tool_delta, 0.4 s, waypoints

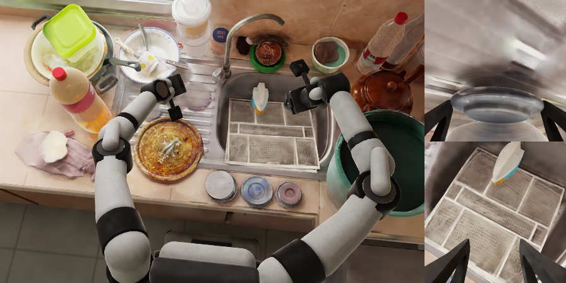R 254 1051 495, -27 93 25, 91 16 38, 49. L -169 1210 617, -21 89 40, -91 -3 -41, 88. Camera 1225, 0 94 33, 100 0 0

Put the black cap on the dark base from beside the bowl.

R500500500500500500501 L540491425500500499492
